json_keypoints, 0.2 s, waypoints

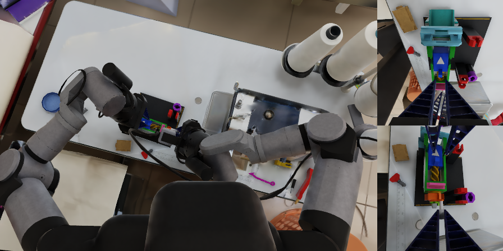R 320 37 106, 39 46 -80, 91 -30 27, 11. L 345 136 139, -7 -23 -97, 95 -31 1, 19. Camera 145 -1 1159, 18 0 -98, 0 -100 0
{"right": {"points": [273.2, -18.7, 201.5, 305.5, 41.5, 101.7, 333.6, 32.3, 109.9]}, "left": {"points": [353.9, 163.5, 255.2, 363.7, 129.5, 138.8, 327.0, 141.7, 138.6]}}

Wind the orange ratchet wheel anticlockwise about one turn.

{"right": {"points": [273.8, -18.4, 201.9, 310.4, 39.9, 103.1, 328.7, 33.9, 108.4]}, "left": {"points": [355.6, 165.3, 265.2, 366.7, 131.3, 148.9, 328.0, 144.0, 148.6]}}
